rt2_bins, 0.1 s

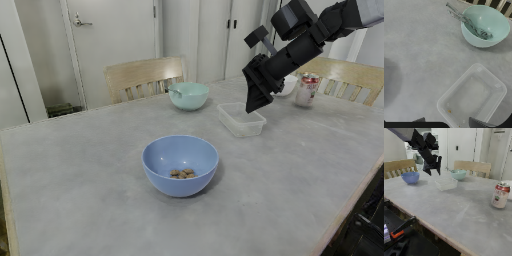R 503 24 112, 67 18 -72, 37 -92 11, 66. Camera 202 511 323, 66 -59 -47, -65 -76 4

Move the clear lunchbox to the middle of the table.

1 128 128 128 128 128 128 25
